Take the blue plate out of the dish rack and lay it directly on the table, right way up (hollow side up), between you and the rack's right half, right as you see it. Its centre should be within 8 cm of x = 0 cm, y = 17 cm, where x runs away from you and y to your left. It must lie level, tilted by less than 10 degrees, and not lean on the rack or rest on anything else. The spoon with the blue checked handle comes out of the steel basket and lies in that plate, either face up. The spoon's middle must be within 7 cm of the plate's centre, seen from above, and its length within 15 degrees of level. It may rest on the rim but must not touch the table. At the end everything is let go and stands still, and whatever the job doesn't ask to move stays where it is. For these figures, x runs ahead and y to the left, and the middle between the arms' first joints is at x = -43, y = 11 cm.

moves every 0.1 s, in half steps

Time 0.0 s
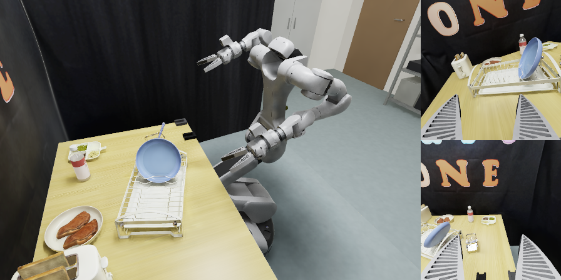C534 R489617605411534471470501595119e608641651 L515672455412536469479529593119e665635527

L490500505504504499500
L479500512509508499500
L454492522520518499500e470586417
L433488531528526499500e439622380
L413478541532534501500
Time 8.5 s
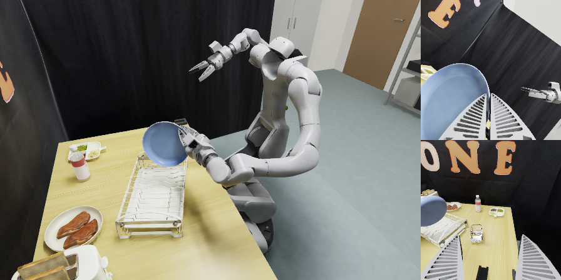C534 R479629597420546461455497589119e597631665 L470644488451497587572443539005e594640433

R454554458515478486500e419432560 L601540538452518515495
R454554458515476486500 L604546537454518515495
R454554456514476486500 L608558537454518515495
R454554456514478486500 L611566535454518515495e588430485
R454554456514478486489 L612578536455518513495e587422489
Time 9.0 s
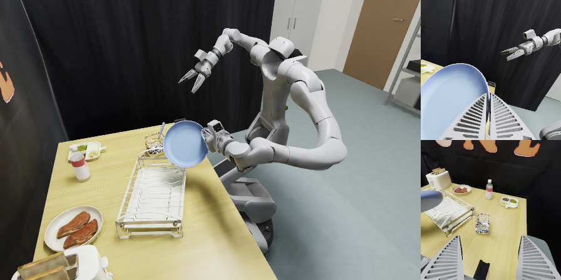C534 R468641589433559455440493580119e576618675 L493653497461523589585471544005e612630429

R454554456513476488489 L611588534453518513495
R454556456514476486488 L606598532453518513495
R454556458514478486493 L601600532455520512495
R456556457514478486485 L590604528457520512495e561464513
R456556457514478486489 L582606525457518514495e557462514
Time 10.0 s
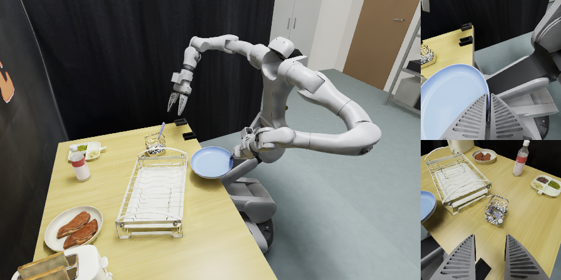C534 R451672573467580450416499554062e532611665 L527702504470574560595524519005e635616432

R429494460512482496495e366542435 L494576500488506504495
R421496455513478494494e355548418 L489578502
R423488447510478495494e360540418 L478548490e478526496
R430480434510478495500e364524417 L479524486e498534506
R437466433509478499500e380508425 L480504491
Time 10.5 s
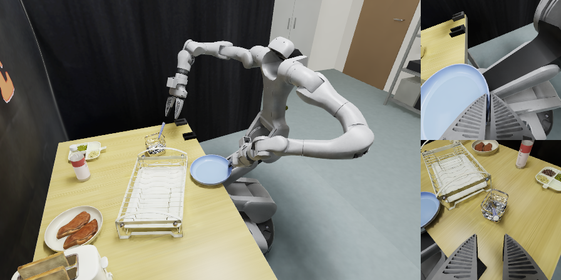C534 R446679573474584453414501550054e522619661 L526715505471576558596525516005e629619431

R446458438508482503500e399496438 L490502492
R454450450504486506500e423486453 L498502495
R462448465502490507500e449484469 L498502495
R468450482499498508500 L498504495
R489484496 L498504495
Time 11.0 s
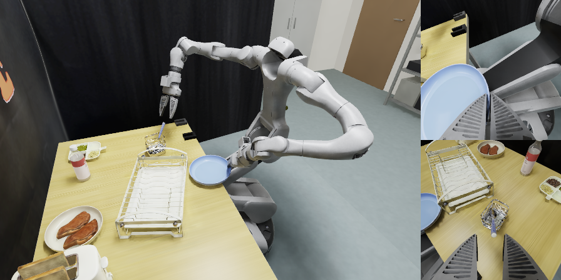C534 R440673566476585453410499544054e511619653 L525715505470576558595525516005e629619431

L499502497
hold
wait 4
L500504500
L500508500501498503495
L500510500e510518508
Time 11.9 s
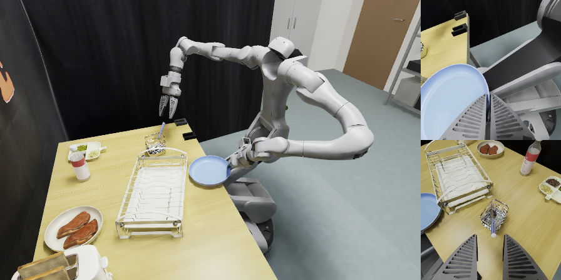C534 R440673566476585453410499544054e511619653 L524716505469576558595526516005e630620431

L502510501
L501508503
L500508500
L501510498
L500500500
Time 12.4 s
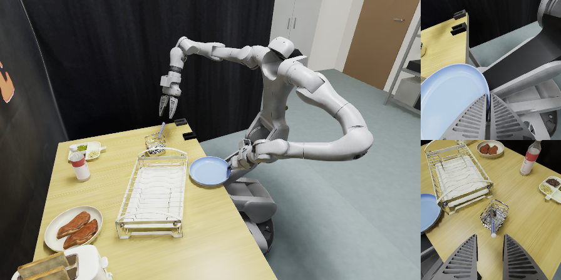C534 R440673566476585453410499544054e511619653 L525718505469575558595527517005e630622432

L500500500
hold
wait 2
R493514495 L500498500500500500519
R487528489 L500498500500500500519
R480544478497502501492 L505488493500500500520
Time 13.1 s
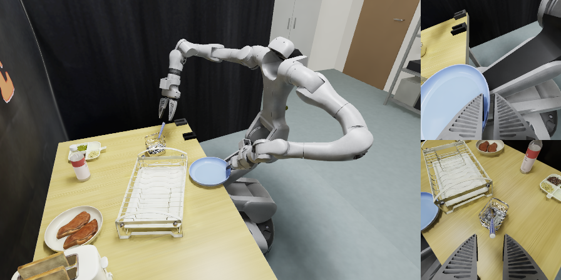C534 R438677565475585454411498545052e510622652 L524717504468575557595527517023e632622432

R477554470497502501492 L510478484500500500508
R487558470 L527460473508500503514
R489544471 L537444462515502505512
R492526480 L551440448528500510513
R498514489 L550432437538500518508
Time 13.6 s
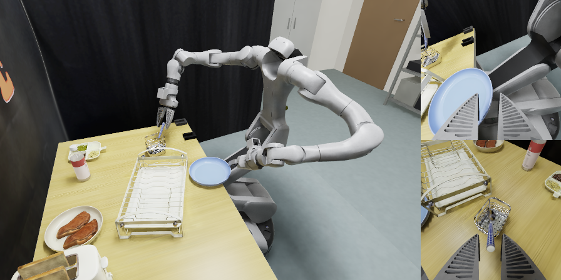C534 R435688560475585453411499545045e509628647 L530702494464564567593532520042e643620437

R498504495500500500485e499488504 L540448447533498516508
R499502497500500500485e497484508 L526464458521498512505e508474496
R492486497497500501464 L514480478511498506500e496468488
R499494497498500499472 L512500491
R501498496498500499485
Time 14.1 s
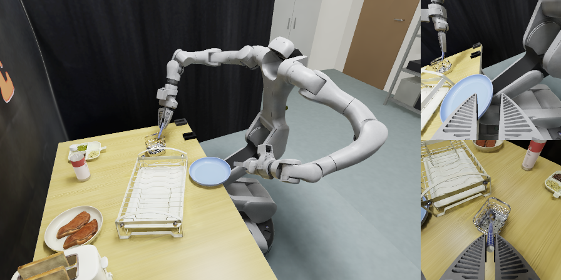C534 R434688559475585454411498545017e508626648 L535696487459552575590535525047e647618439

R503498497498500499485
R503498499498500499485
hold
hold
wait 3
R500494500502500501490
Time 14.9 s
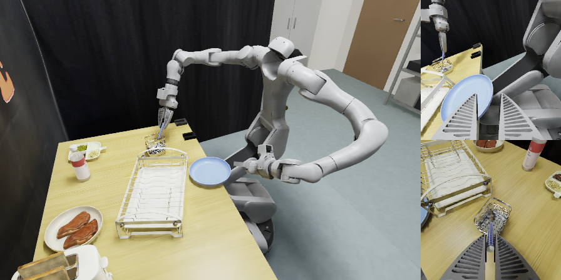C534 R434688559475585453411499545017e508626648 L535695487459552575590535525047e647618439

R500490500503500499490
R500478500505500498490
R499470504508500496490
R495460507509500499490
R494454506506500500490
